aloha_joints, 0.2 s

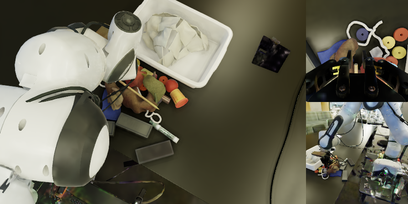R joints 13 42 3 -111 19 147 94, 554 187 86, -13 18 -98, 99 -9 -14, 25. Camera 286 -114 1029, 25 14 -96, 48 -88 0
[0.227, 0.727, 0.049, -1.943, 0.330, 2.567, 1.643, 0.29]

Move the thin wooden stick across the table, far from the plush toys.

[0.198, 0.732, 0.052, -1.956, 0.328, 2.581, 1.615, 0.28]
